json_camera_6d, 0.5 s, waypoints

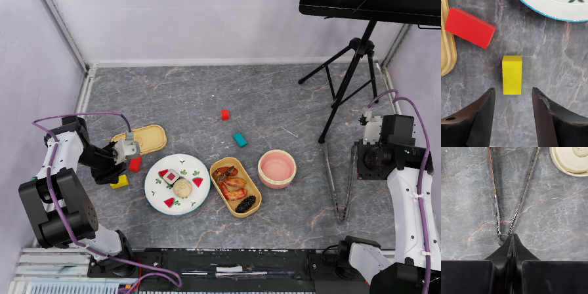R 373 67 884, 4 3 100, 100 0 -4, 0. L -317 82 1000, 42 31 85, 33 82 -47, 40. Camera 969, -3 -49 -87
{"right": {"position": [0.373, 0.067, 0.884], "rotation": [-0.003, -1.000, 0.028, 0.999, -0.004, -0.036], "gripper": 0.000}, "left": {"position": [-0.317, 0.082, 1.000], "rotation": [0.842, -0.483, -0.241, 0.335, 0.818, -0.468], "gripper": 0.040}}

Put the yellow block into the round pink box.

{"right": {"position": [0.373, 0.067, 0.884], "rotation": [-0.003, -1.000, 0.028, 0.999, -0.004, -0.037], "gripper": 0.000}, "left": {"position": [-0.319, 0.080, 1.001], "rotation": [0.828, -0.476, -0.296, 0.305, 0.826, -0.474], "gripper": 0.040}}
